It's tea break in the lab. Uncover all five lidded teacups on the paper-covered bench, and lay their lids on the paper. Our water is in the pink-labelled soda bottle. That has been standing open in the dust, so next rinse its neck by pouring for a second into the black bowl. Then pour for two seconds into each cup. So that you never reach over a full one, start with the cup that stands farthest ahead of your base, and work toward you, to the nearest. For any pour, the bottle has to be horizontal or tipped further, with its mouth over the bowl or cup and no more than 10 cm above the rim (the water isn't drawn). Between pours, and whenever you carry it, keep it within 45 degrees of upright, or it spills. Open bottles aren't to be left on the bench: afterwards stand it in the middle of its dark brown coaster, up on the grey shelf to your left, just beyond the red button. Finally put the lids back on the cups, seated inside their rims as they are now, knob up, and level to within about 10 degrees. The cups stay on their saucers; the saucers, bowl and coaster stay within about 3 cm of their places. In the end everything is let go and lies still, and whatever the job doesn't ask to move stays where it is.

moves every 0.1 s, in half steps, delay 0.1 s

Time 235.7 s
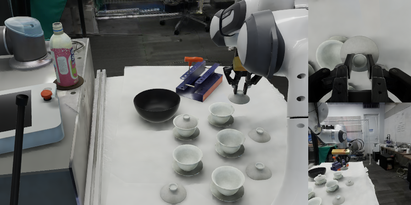C533 R566653496497600509600503497025e557555376

R436500468496500493490
R442502471497500492490
R460500475499502493490
R476510476499502493490
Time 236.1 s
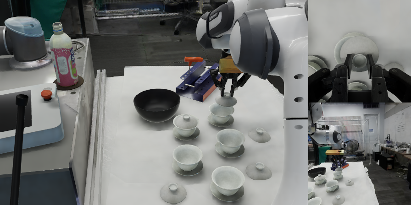C533 R555654495497600507600503499025e554554375

R487516479499504493490
R493518479500504492490
R496520482500504492490
R499520484500504492490
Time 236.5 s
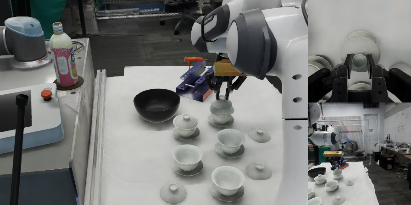C533 R552657494497600507600503499025e552554375

R501520487499504493490
R504520487500504494490
R504522490500504494490
R506522491500504494490
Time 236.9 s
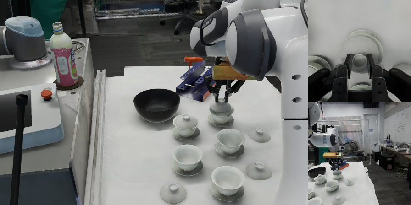C533 R551659493497600507600503499025e552554376

R504518493500504494490
R504512493500504494490
R504506493500504494490
R504504493500504494490
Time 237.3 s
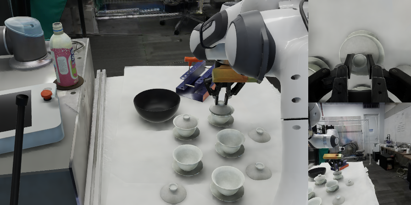C533 R551661493498600507600503499025e552554376

R504504493500504494490
R504504493500504494490
R504502493500502494490
R501502493
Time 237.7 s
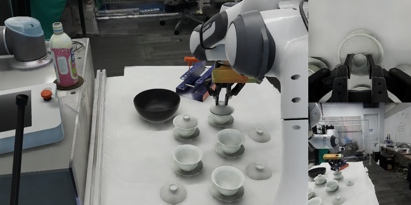C533 R551662493499600507600502498025e552555376

R500498494
R500496494
R503496494
R503496494
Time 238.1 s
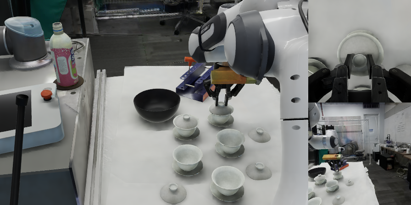C533 R551662493500600507600500498025e552554376

R503496494
R501496496
R501496499
hold
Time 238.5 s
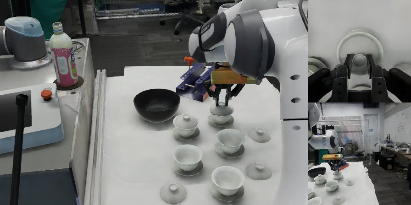C533 R551662492500600507600500498025e552554376

hold
hold
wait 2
R500500500500500500540
R500498500500500500540
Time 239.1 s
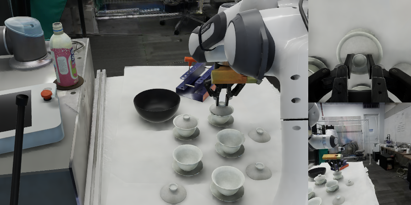C533 R552662492500600507600500498025e552554375

R501488499500500500540
R500478497500500500540
R510476482500500500540
R518478465497500500535
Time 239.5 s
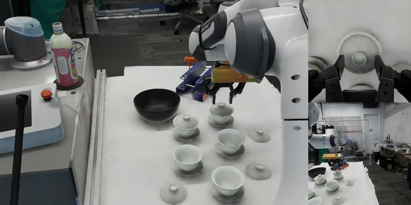C533 R552660492500600508600500498054e552553375

R534494440494504500527
R545508423493504501519
R542514426496504501510
R549520431496506501500
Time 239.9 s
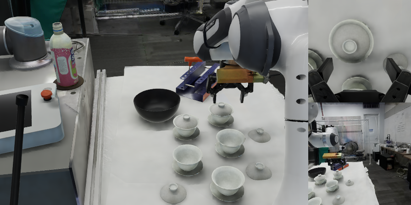C533 R556659486502600506600499495084e553549371

R558522433494506503500
R556522443496504504500
R566524453496504504500
R572524464497506506500
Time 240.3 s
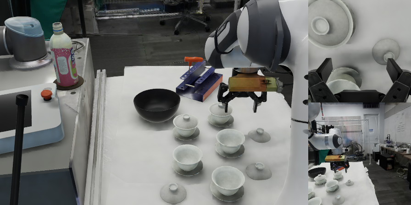C533 R565663476502600502600498491085e555545368

R569524473499506504500
R557530483499504504500
R540534489
R527536496500500506500
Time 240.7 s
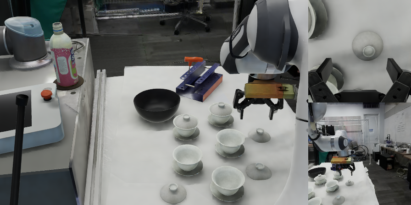C533 R577666471503600500599497487085e558545367

R518536501500500506500
R513532507501500507500
R507532510501500507500
R504532513503498506500
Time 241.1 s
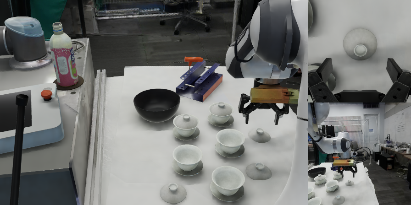C533 R580669469503600499599497486085e559545367

R500532514503498506500
R499534513
R499534513
R499534513
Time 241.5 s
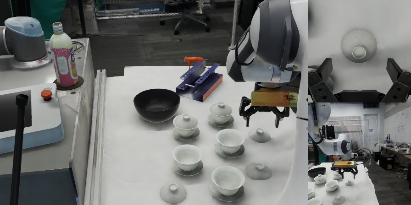C533 R581672469503600499599497486085e560546368

R500526514
R500520514
R500516514
R497514514501498507500
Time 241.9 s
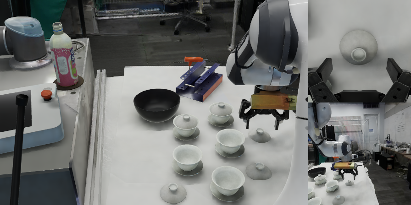C533 R581674469503600499599497487085e560547369

R497514514500498506500
R497512514
R499508516
R497504514
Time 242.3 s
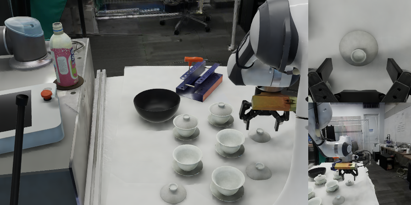C533 R581675469501600499599499487085e560548370

R499502510
R499500504
hold
R500498497
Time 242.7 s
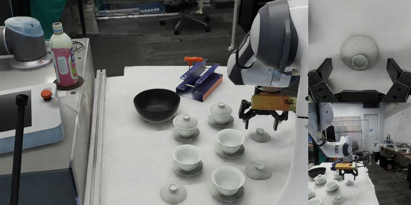C533 R581676471500600500599500487085e561549371

R500496494
R500498494
R500498494
R500498494
R499498496
R500496497
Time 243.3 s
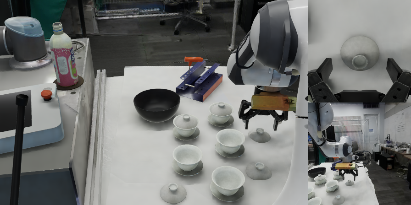C533 R581676471500600499599500487085e561549371

R500496497
hold
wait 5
R501498499501500499460
R503498500501500499460
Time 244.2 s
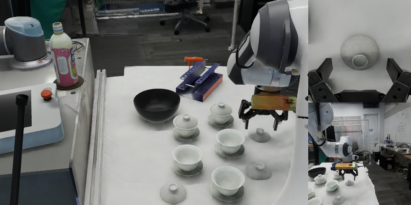C533 R581676471500600499599500487083e561549371

R503498500501500499460
R501500499500500500460
R501500499500500500460
R501502499500500500460
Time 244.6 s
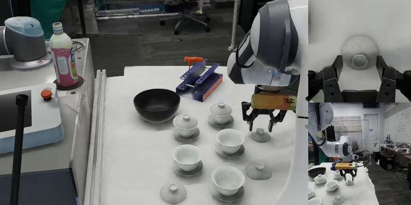C533 R581675471500600499599500487051e561549371

R501502499500500500460
R501502499500500500462
R501502499500500500471
R501502499500500500475
